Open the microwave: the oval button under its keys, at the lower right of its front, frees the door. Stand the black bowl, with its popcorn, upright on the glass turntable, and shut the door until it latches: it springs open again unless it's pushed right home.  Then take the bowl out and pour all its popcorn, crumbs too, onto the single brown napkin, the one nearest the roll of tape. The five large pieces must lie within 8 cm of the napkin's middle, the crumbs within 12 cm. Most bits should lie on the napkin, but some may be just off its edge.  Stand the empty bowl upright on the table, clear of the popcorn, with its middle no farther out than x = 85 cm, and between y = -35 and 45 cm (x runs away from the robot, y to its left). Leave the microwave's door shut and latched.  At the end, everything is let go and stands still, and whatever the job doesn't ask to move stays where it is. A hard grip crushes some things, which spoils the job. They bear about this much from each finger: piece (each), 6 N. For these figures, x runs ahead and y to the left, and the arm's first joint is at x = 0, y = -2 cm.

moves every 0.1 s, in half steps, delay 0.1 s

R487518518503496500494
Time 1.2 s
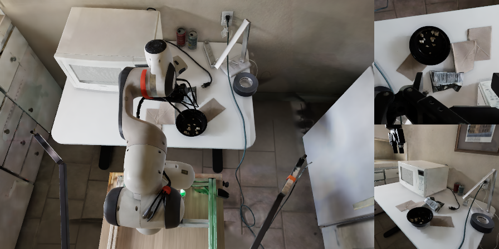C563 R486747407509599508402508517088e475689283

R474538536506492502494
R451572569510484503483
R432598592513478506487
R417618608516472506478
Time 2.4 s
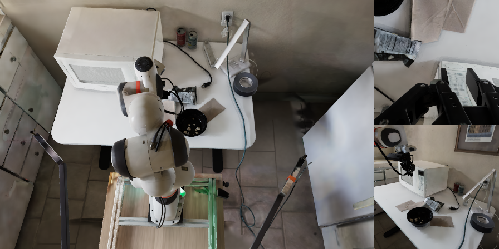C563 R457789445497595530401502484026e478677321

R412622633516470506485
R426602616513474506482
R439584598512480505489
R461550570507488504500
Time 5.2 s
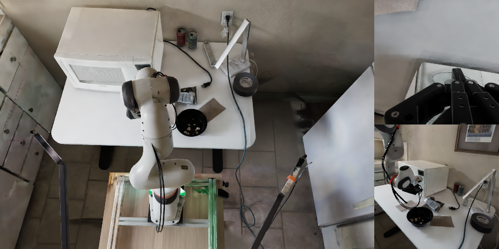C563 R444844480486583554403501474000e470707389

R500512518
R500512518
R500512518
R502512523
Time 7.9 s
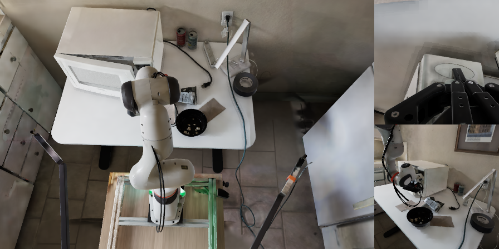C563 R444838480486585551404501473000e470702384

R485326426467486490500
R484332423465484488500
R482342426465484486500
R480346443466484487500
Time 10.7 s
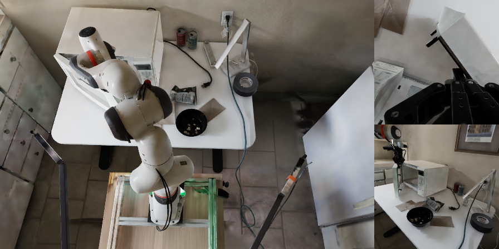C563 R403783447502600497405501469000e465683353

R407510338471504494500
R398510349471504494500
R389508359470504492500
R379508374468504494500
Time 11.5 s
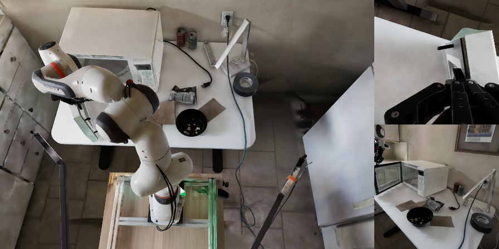C563 R371783413508597476404501473000e456686355

R465508462484502497500
R485506469487500500500
R493502468490500499500
R496502465490500499500
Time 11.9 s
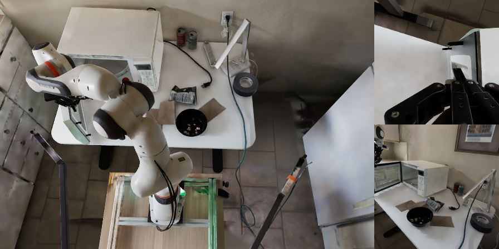C563 R366784412509596472403501474000e452689359

R497502463490500499500
R496504470493500499500
R499504480
R502504489
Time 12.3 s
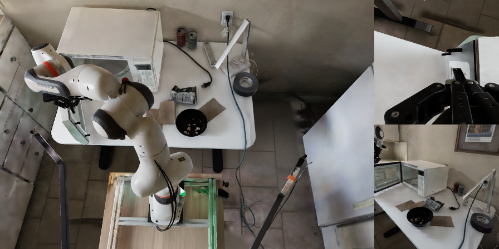C563 R365783408509595469404500474000e452689359

R502504494
R504504498
R504502498
hold
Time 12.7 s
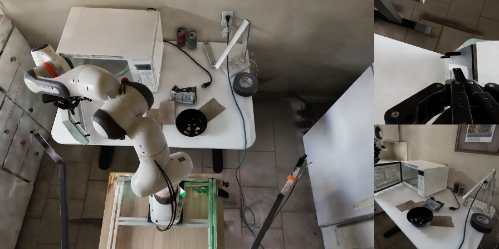C563 R365784407509594468404500474000e452689360

hold
hold
hold
R523504520506510500500
R545510536511522499500
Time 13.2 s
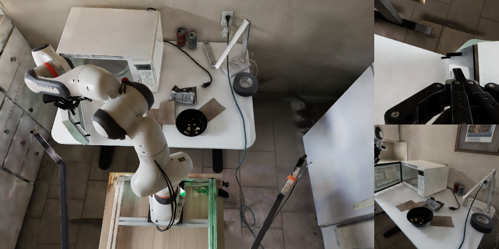C563 R365784407509594468403501474000e452689359

R584520567520540496500
R615526591529556494500
R641530603536564489500
R657534603540568487500
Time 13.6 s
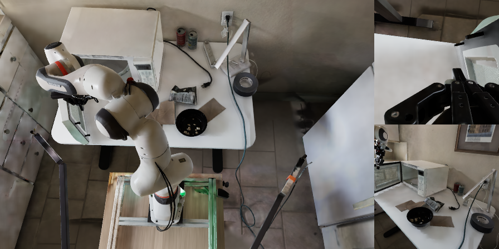C563 R376788417505596473400504495000e457687358

R663538596543566481500
R667542588545564478500
R668548578545560473500
R666550571545558470500
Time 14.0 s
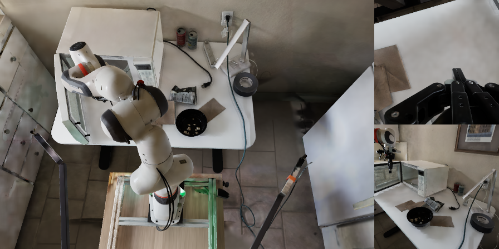C563 R400794433508599489406512532000e463683353

R666556561546554465500
R665558557545552463500
R665564547545548457514
R663566540543544453511
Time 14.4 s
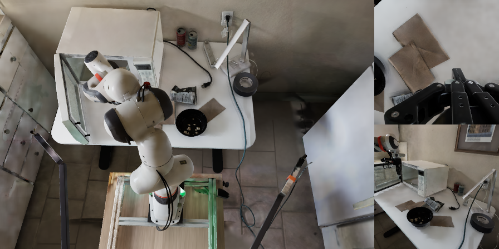C563 R426804442527596504424519562002e466682352

R659574534542540449516
R655582531539536446508
R656590521535532441515
R657592514531530434509
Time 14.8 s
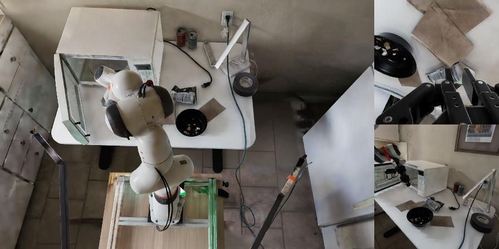C563 R452814445554583513446522582021e466684357

R649590507527528431514
R642588504524524429508
R613572510521516439509
R585558518516510448500
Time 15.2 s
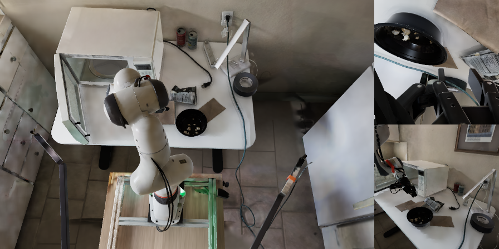C563 R477828442580560510469525592037e460693370

R546532526512504465500
R519512533508498478500
R503496534506496487500
R498486533503494490500
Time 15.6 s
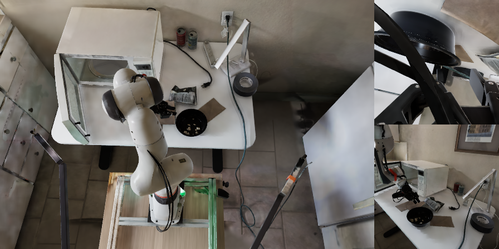C563 R486836441588547508479525594040e455701379

R499486528502494491500
R499488526502494491500
R499494520501494493500
R500500513500496494500
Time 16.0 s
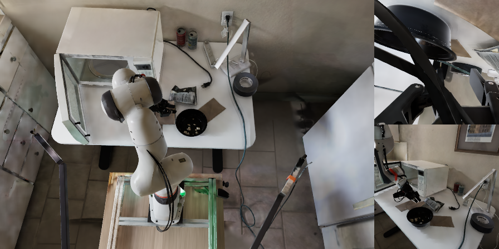C563 R485834443589544510478524595040e454702379

R500502506
R502502504
hold
hold
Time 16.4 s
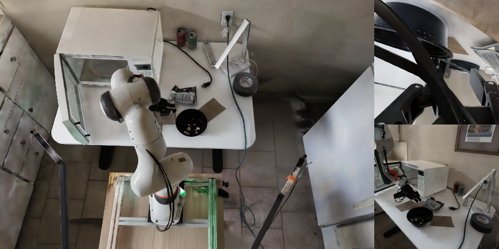C563 R485834445590542511477524594040e453703380

hold
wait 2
R523508501
R547516504
R570528508
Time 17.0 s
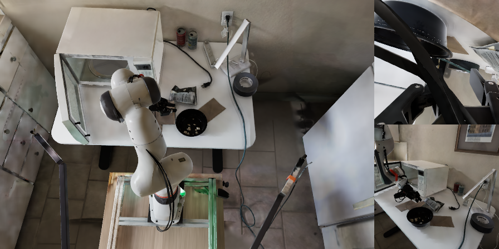C563 R486834445590541511478524594040e453704381

R583540505
R574550503499500507500
R561550500499500507500
R548550496501500508500
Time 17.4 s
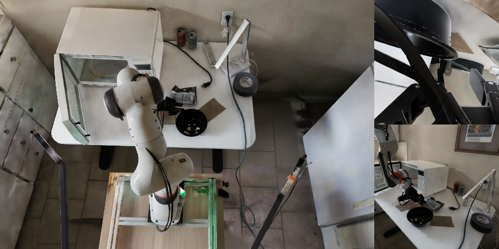C563 R498837447591539510478526594040e455706383

R538550496503500508500
R532548496503500508500
R531548495503500508500
R520538496503500508500
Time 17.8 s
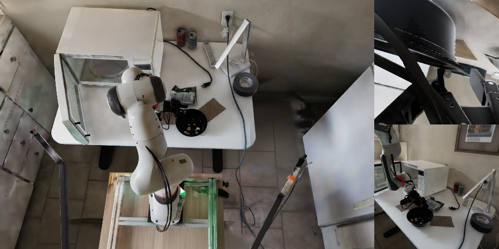C563 R505842447591540511477527594040e457708386

R510528498503500508500
R501522498505502510460
R496520499505502510460
R496518499506502508464
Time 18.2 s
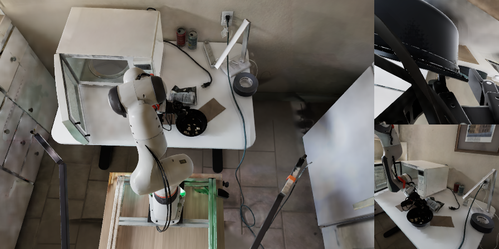C563 R507844447591540511477527593032e457709387

R497518497505502507474
R497518497505502507483
R497518497503502508489
R496496499503500508489
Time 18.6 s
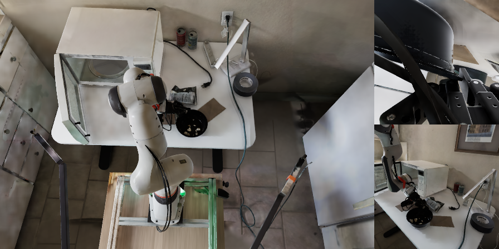C563 R507844447591540511477527594011e457709387

R494472500503500508489
R477446502503494508490
R460420500502490507490
R416414496500474503490
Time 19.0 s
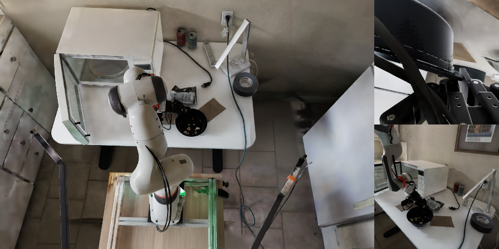C563 R506842448590542512476524594011e458707386

R375418492497460500490
R339430488496446499490
R323438488495440496490
R321442491497438495490
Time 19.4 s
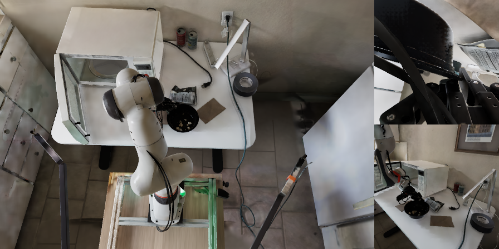C563 R487835451585544529458522588011e455701378

R325444495498438493490
R330446501498436493490
R332446506499436492490
R331448510499434492490
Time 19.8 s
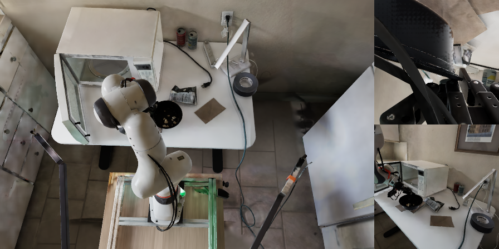C563 R458831452570545555432521570011e450697371

R328452513499432492490
R327456517498430493490
R326458519497430492490
R325460526498428493490
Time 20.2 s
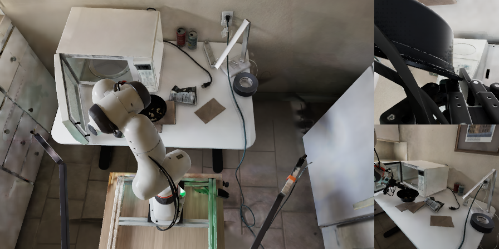C563 R430827454547543577412521542011e447695367

R322460532499426492490
R324464536501426493490
R326466537501428493490
R355474534502440491490
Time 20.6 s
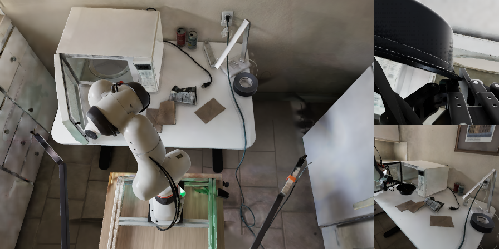C563 R403824459515543589402521506011e446695365

R383482531502452491490
R429492521502470491490
R461498514499482492490
R481498510501492493490
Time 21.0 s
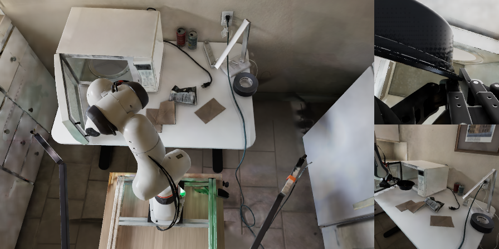C563 R387822462495543590404521484011e445696366

R488494508501494493490
R489492506501496493490
R490490505501496493490
R492492503
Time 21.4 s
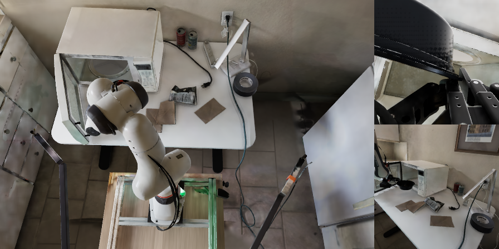C563 R386822463493543590404523482011e445697367

R496494502
hold
hold
hold
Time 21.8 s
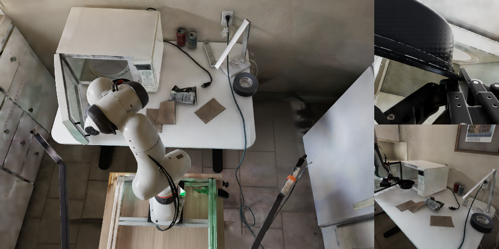C563 R385821463493543590405525481011e445697367

hold
R483500520499496502490
R465502541499490502490
R438504576502482501490
R417510603502476501490
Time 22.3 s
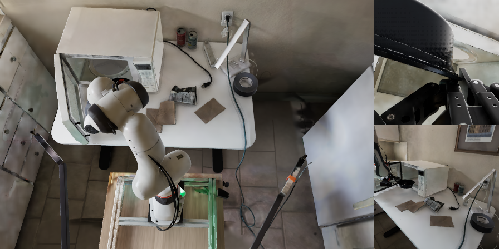C563 R382820466491543590405524478011e445698369

R406518625500474500490
R401524636500474500490
R408526640501478498490
R415526638501482498490
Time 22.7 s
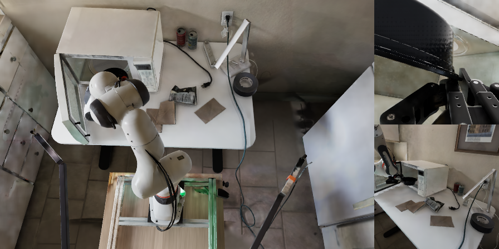C563 R371820482480543588409524467011e443706377

R428526636500486500490
R434524635502488501490
R444526629502492501490
R452528620
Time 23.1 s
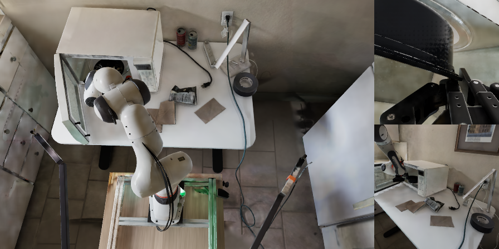C563 R363821502475543587411525462011e442720387

R458534601
R458538585
R461542564
R465542547
